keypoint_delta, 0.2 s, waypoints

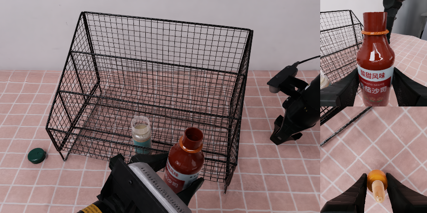R 258 473 361, -17 98 12, 71 3 70, 30. L 26 356 203, 72 24 65, 65 8 -75, 50. Camera 510, -1 73 69, 100 2 0

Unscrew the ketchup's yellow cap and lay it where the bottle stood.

R504506508526502530483498487 L497499499473498530526504469
